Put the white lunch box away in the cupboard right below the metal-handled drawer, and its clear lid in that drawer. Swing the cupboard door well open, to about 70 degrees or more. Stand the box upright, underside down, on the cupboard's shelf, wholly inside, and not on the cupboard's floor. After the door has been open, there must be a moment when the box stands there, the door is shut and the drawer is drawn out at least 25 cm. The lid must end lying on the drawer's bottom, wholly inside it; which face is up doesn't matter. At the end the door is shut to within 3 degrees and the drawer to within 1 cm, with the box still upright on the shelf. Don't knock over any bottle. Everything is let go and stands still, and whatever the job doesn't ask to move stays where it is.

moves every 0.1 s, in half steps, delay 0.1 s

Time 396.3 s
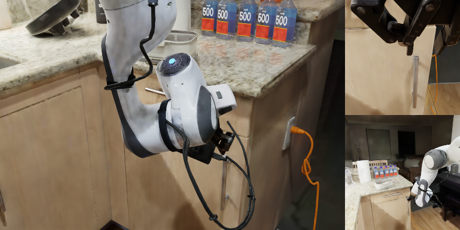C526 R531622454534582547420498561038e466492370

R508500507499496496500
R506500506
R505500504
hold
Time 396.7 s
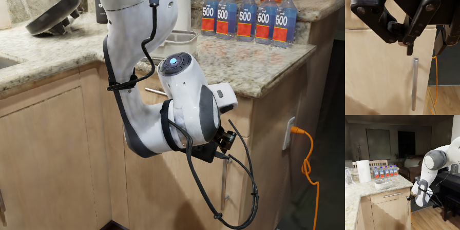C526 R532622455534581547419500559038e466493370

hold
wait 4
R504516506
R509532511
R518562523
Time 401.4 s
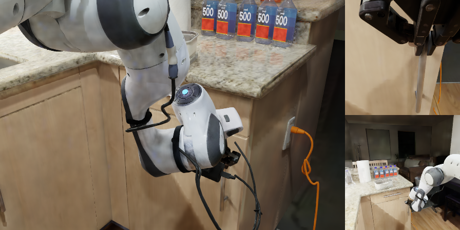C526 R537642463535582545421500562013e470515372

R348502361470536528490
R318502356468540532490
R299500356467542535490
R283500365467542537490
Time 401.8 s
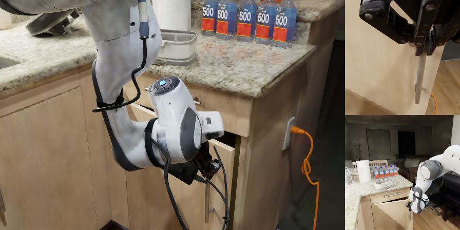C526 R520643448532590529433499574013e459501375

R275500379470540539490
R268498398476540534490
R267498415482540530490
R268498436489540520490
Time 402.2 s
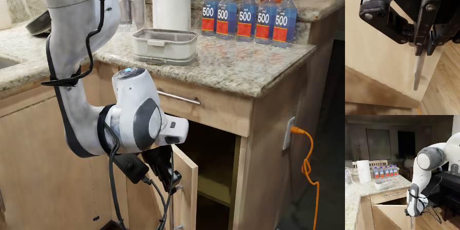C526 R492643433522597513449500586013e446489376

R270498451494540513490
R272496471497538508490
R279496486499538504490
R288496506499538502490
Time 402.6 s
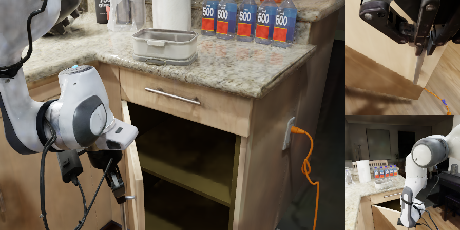C526 R461643427519598506467500595013e426483375

R298496519500536500490
R317496530500534500490
R338496537500532500490
R374496538501528498490
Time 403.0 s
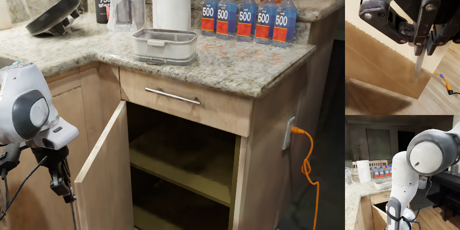C526 R431643431518598503484500599014e406484372

R400496534501524498490
R432496528501518498490
R451496522501514498490
R470496513501508498490
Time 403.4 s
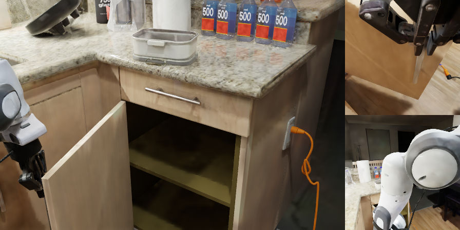C526 R418643435519598501495500600014e397486370

R482496509
R490496505
R492496504
R494496504
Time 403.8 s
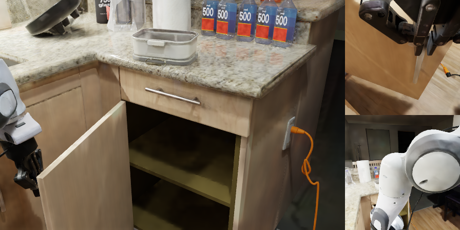C526 R417643435519598501496500600014e395486369

R494496504
R494496504
R497496503
R497496503
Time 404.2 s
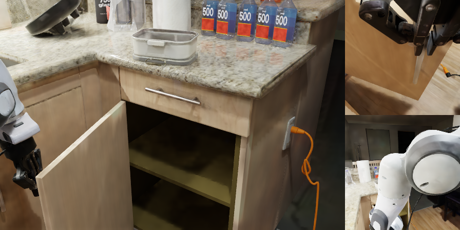C526 R416643436520598501497500600014e394487369

R499496502
R499496502
R499496502
R499496502500500500517
R499496502500500500517
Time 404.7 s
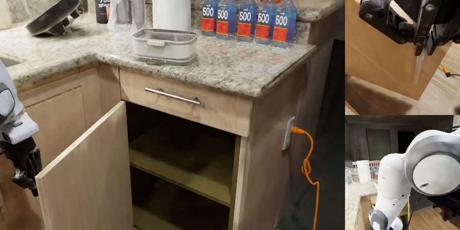C526 R416643436520598501497500600014e394487369

R499496502500500500517
R501500496499500502509
R505502491
R508504490
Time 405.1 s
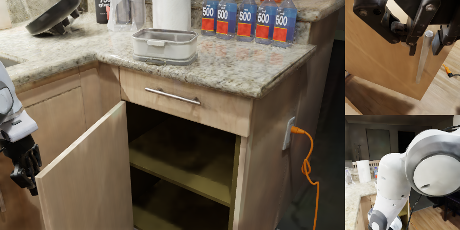C526 R415642437520598502496499600031e394487369

R508504490
R505502491
R503502492
R497500495
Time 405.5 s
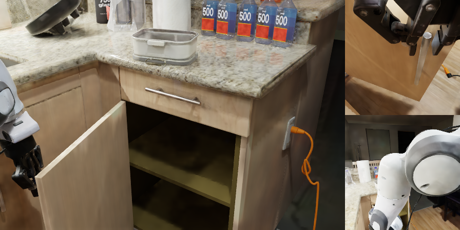C526 R417642436520598501497500600030e394487369

R494500498
R494498500
R494486500499498508500
R496474501499496515500
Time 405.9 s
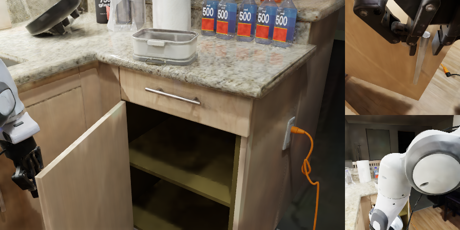C526 R416643436519598500497500600030e396485369

R497446501499492523500
R501422503498490531500
R506378500499480523500
R510344495499472515500
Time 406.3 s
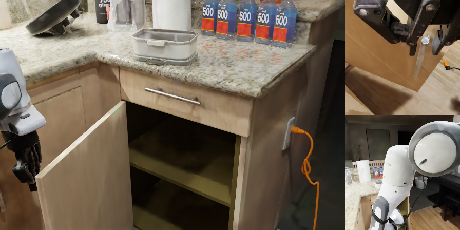C526 R416635438507600501492500600030e404477368

R530322493499464504500
R546316490499462497500
R588332495499464489500
R622350500501466484500
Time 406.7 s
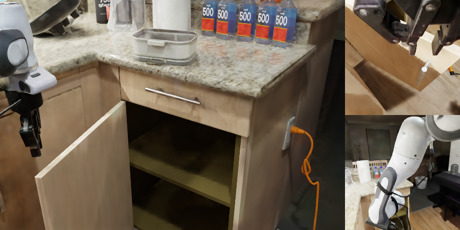C526 R421608441504600504475497597030e413461359

R643368507502468482500
R647378513504470480500
R647382519504470480500
R646380523504470480500
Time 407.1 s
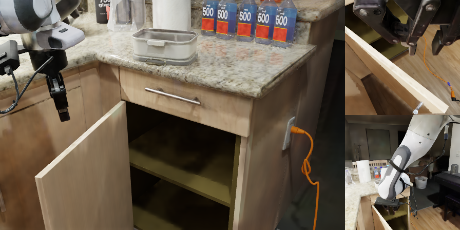C526 R442588444511599509460496592030e421450349

R645380527504470480500
R644376531504470480500
R645378546504470480500
R645382558506468481500
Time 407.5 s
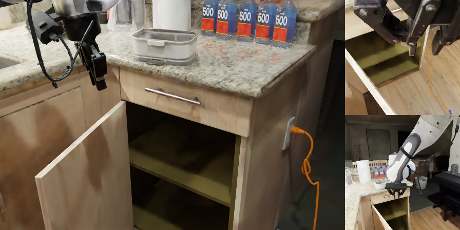C526 R463570448516598515447496585030e428446342

R642394581509466480500
R641404597511464480500
R631422621515464482500
R621436643518462485500
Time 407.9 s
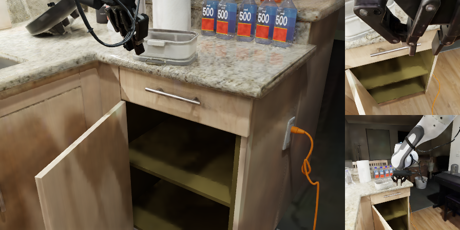C526 R485552458519595526432494573030e434445341

R607460655517464487500
R598478663518466489500
R581494651516470490500
R570502639516474490500
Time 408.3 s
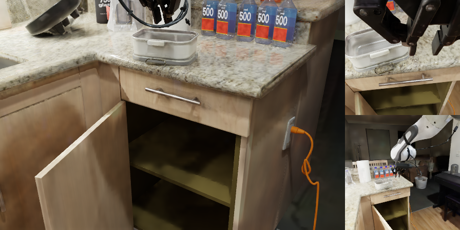C526 R499542475517591538420490560030e439450348

R552508612511482491500
R538510590508488494500
R522512566506492496500
R512514548503496497500
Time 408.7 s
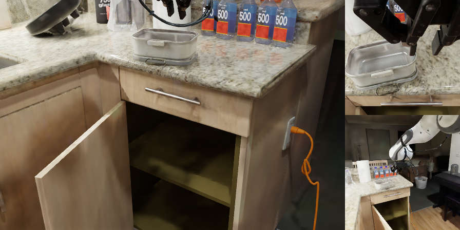C526 R505541486516588544416489553030e444456354

R508516534
R503516528
R504516525
R504518525
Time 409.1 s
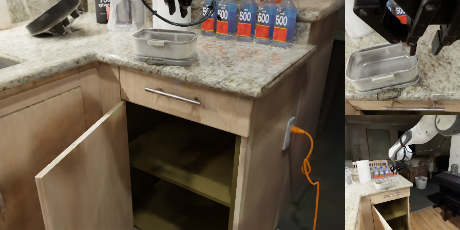C526 R505541488516588545415489552030e444458356

R504518520
R503514516
R501506509
R501500504
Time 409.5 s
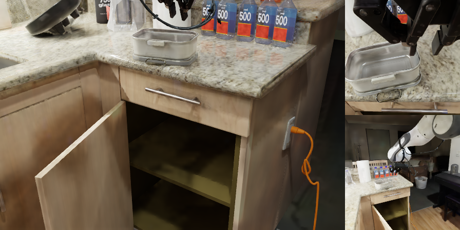C526 R506544490516588545415489552030e445460358

R500494500
R499494496
R500496494
R498498493
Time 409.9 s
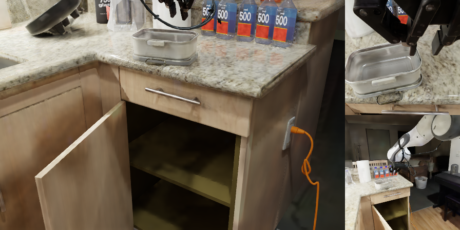C526 R506543491516588545415489552030e445460359

R498500493
R498500493
R498500493
R498500493
R498500493
R496498494
R496498494
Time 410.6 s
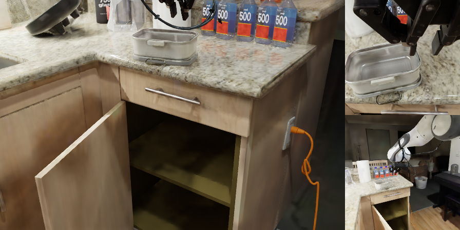C526 R506543491516588545415489552030e445460359

R496498494
R496498494
R497500495
hold
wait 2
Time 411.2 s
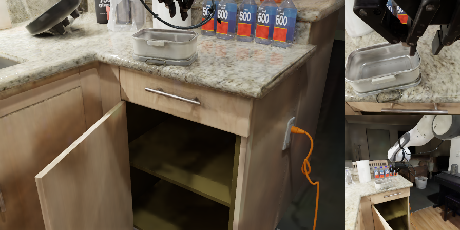C526 R506543490516588545415489552030e445460358

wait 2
R508508513498498499500
R513518523497498501500
R528538543494496504500
R541554566492494506500
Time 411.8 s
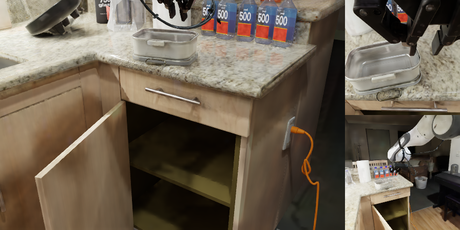C526 R505544490515589543415489552030e446462360

R553566581490494505500
R559572589492494504500
R554572585494494504500
R546570576497494503500
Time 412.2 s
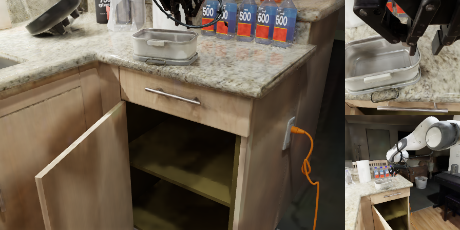C526 R510551496513592538415491551030e449470366

R536568563501494504500
R530566550501496503500
R525556538
R520548530
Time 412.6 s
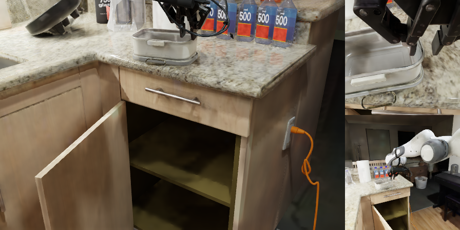C526 R513561502511593535414492550030e453484372

R518532523
R515518520505498504500
R516510516505498504500
R516506514505498504500
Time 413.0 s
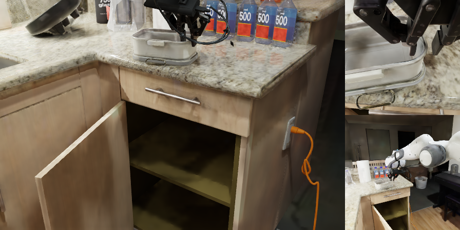C526 R513564503511593535414491550030e454488374

R516508514
R515510511
R513508511
R511504510
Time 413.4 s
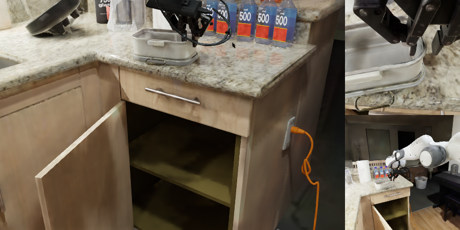C526 R515566504510593536414490549030e456489374

R505496510
R497494508
R494494504
R496496501
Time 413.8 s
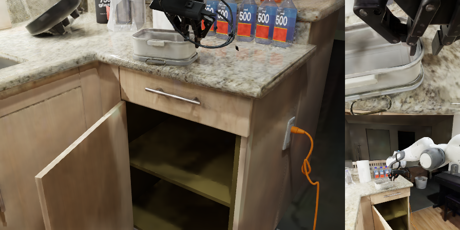C526 R515565505509592538413489549030e457491374

hold
hold
R499502496
hold
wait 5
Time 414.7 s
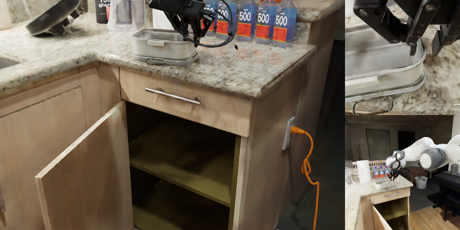C526 R515565505509592538413489549030e457491374

hold
hold
R501496498
R501496498
R501496498501500498470
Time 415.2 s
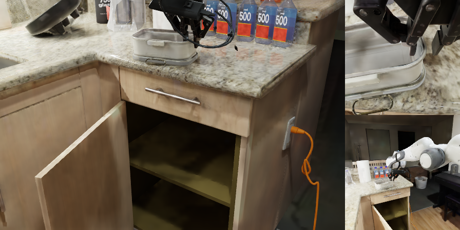C526 R515566505509592537413489549030e457491374

R501496498501500498470
R500496500500500500473
R500496500500500500482
R502496501500500500491
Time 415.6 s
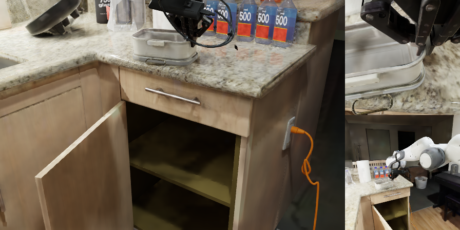C526 R515566505510592537413489549006e456491374

R502498501500500500495
R502498501500500500495
R502498501500500500495
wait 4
R500482500503500503495
R500464500504500508495
R493448489506500508495
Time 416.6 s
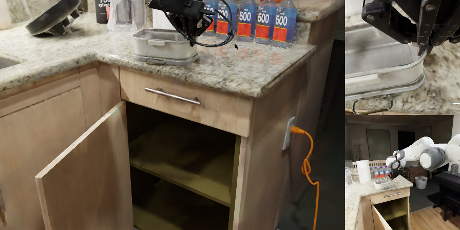C526 R515564505510592538413489549006e456490374

R484438480505500510495
R477446475503500509495
R471456474501498509495
R473474480500498506495
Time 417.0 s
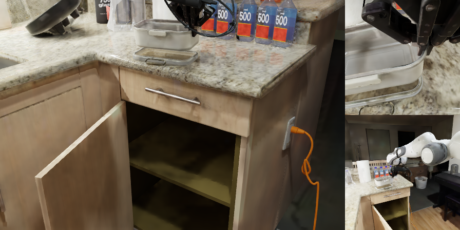C526 R516556503509592539414487550006e456485372

R475490487500496506495
R477498494
R480502498
R483500501
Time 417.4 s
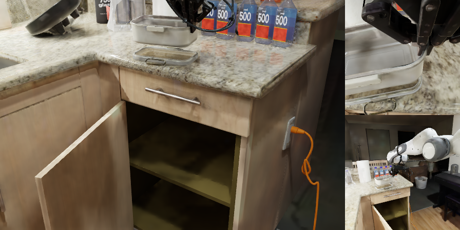C526 R514555501508592538414486550006e455481370

R484498503
R489496503
R493496502
hold
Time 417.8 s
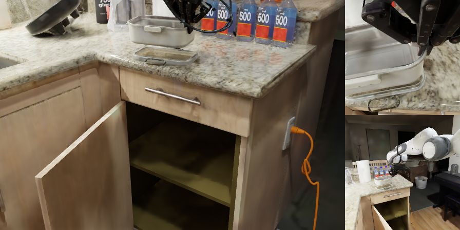C526 R512555501506592539414485549006e455480370

hold
hold
R504500501
R504500501
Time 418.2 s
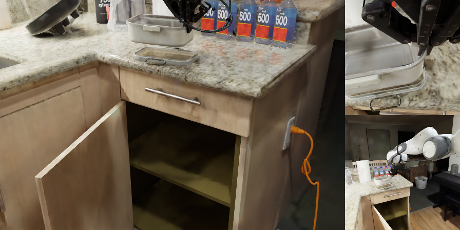C526 R512555501505592539414485548006e455480370

hold
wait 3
R500500494501506498495
R499500485501510498495
R495498456500520500495
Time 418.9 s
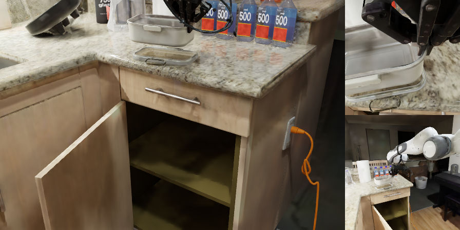C526 R513555501506592540414484549006e455478369

R490496434500530500495
R485492394498548499495
R481488359496560499495
R476486324496570501495
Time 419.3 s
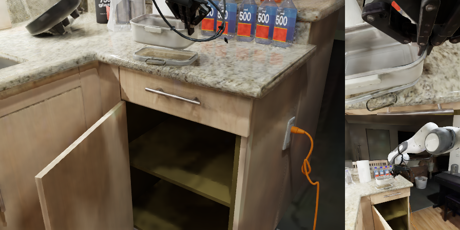C526 R513555493513591540424483563006e450469364

R470484296496574501495
R465484280496572501495
R459486274497568501495
R454492283497560501495
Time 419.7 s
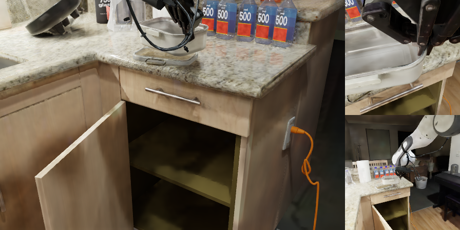C526 R511554470524591532447485584006e440455354

R450496294500554500495
R451522315502548501495
R455544338504544499495
R462594378507536498495
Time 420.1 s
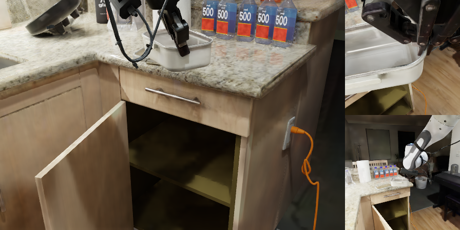C526 R506557438534592521474487596006e435443338

R473630415508528496495
R487658458506520494495
R502674488504516489495
R514686509501514485495
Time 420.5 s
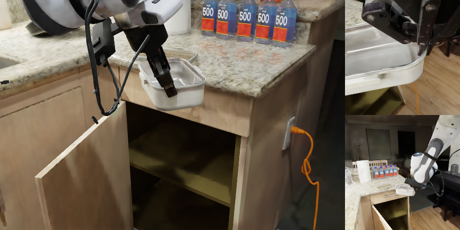C526 R500577425535592520485484598006e433446340

R521696520501512485495
R526700523501512485495
R529702528503512484495
R531702533503512484495
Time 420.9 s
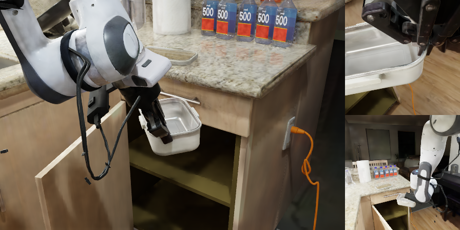C526 R498601423539590518489485598006e429459359

R530702537505510485495
R534702557505508485495
R539698574508506484495
R552684610510502482495
